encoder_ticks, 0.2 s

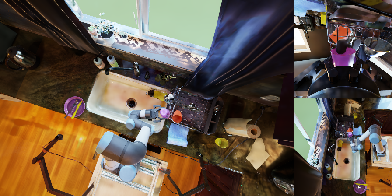R joints -187 -61 131 -108 -212 -42, 493 -133 141, 32 -89 33, 95 29 -13, 68. Camera 396 -20 1271, 15 5 -99, 30 -95 0
-74,1352,3537,818,-363,1573,68

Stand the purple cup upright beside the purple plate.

-66,1324,3535,839,-356,1563,28
